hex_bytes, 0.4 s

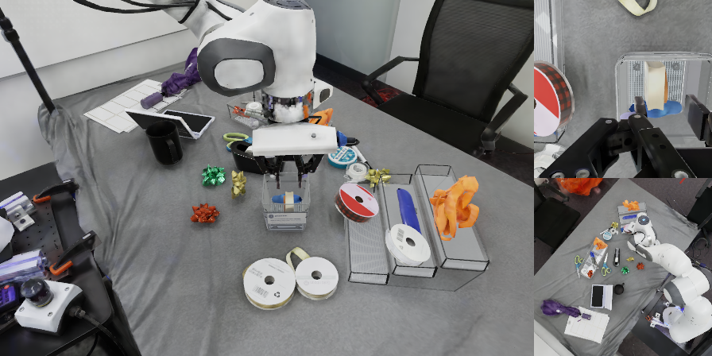R 19 477 518, 0 100 0, -100 0 4, 40. Camera 606, -4 67 74, 100 5 0

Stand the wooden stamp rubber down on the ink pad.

7E98029A77E68027E18C4
